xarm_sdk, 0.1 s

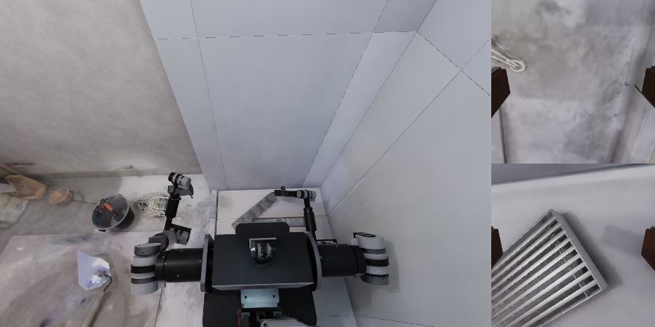R 554 -196 79, 43 36 -83, 6 -93 -37, 74. L 481 464 207, 1 -1 -100, 11 -99 1, 74. Camera -120 44 1493, 56 0 -83, -3 -100 -2
right.set_servo_cartesian([554.3, -196.1, 78.5, -156.1, -24.9, -6.9])
right.set_gripper_position(850)
left.set_servo_cartesian([480.8, 464.2, 207.0, 179.5, -0.7, 6.2])
left.set_gripper_position(850)

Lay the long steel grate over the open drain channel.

right.set_servo_cartesian([554.5, -196.0, 78.5, -156.2, -24.9, -6.8])
left.set_servo_cartesian([475.1, 451.1, 195.0, 179.5, -0.7, 11.2])
